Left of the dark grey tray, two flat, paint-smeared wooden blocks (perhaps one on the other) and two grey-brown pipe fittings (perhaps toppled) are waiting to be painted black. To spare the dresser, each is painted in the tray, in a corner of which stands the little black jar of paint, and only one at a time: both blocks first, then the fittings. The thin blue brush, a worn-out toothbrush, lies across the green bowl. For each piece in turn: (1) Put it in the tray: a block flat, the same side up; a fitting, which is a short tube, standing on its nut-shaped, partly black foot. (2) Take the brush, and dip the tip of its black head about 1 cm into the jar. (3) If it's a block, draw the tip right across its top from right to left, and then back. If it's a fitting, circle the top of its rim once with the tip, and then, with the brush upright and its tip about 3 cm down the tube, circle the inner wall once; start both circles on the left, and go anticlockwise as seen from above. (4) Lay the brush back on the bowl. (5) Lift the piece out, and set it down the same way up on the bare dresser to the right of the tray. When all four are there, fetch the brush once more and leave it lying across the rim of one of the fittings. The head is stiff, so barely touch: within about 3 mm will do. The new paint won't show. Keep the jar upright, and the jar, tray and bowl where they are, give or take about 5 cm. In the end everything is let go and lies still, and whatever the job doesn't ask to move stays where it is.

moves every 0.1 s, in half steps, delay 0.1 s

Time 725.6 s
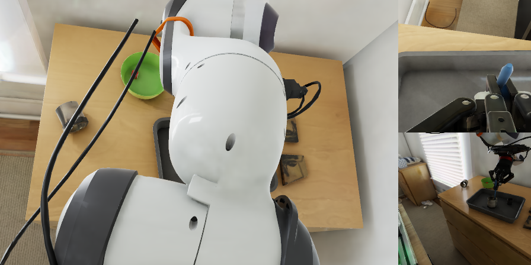C568 R559682301512569428401500484007e515580251

R487498517
R483498511
R480498507
R480500497
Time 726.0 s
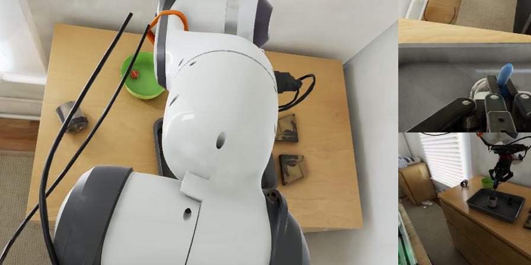C568 R556682304512569428401500484007e515583252

R481500489
R487498481
R491498482
R497500480
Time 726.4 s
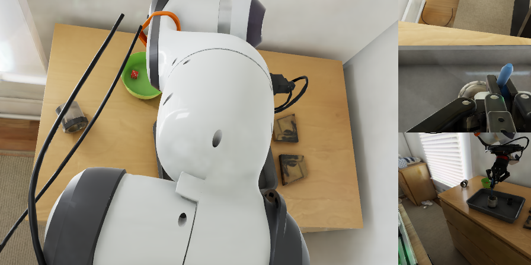C568 R553682302512568428401500484007e513580251

R499502482
R508496492
R518488505
R520458507
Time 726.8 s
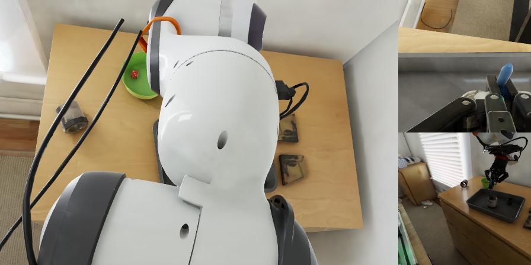C568 R553682300512569428401500484007e513577250

R516436503
R506450500
R500484498
R500510496
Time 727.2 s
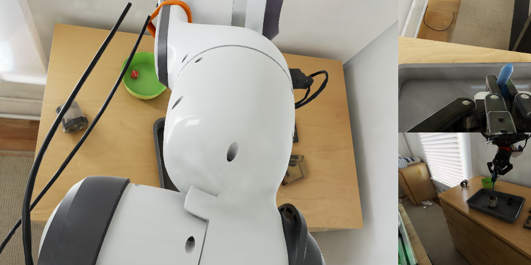C568 R556672301511569428401500485007e514574248

R502508500
R502496502
hold
hold
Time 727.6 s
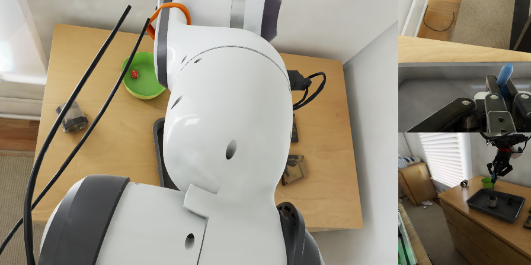C568 R556673301511569428401500484007e514574248

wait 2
R496490504516500503493
R493480510534500506493
R481478515544502508493
R473490519542502508493
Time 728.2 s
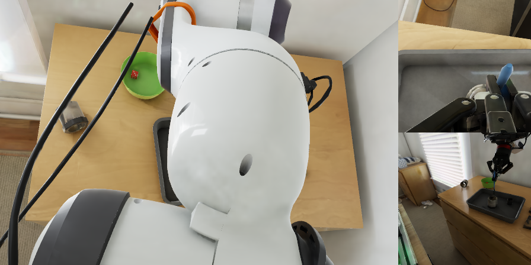C568 R555670303510579439401500484007e513567243

R460518536538500506493
R456524542538500506493
R452518546540500506493
R454518548540500506493
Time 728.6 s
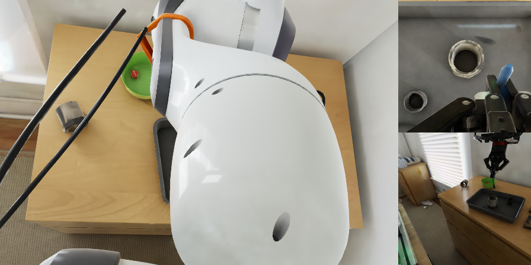C568 R548672311506593464401500484007e512555233

R452522548540500506493
R451524550540502508493
R454522548540502508493
R456520546540500508493
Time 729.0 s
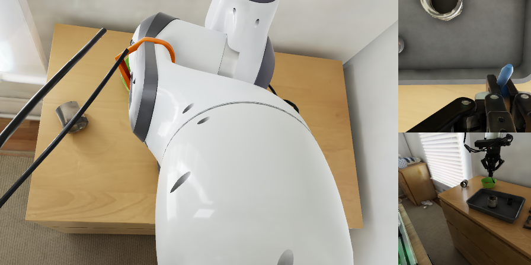C568 R539676320502599488401500485007e510551228

R452522548540500506493
R454524548540500506493
R454526548538500506493
R458528548538500508493
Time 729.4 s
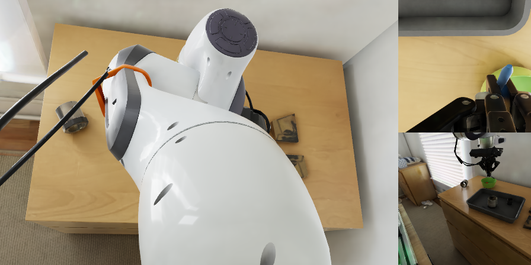C568 R528681332498598519401501485007e510550227

R458530548538500508493
R458530548538500506493
R460532544538500506493
R466534540536500506493
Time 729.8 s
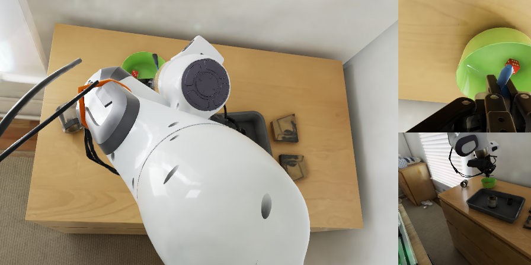C568 R519687342493589544401500484007e515555232

R487522523524500505493
R491522516520500505493
R487518515520500503493
R487526513522500503493
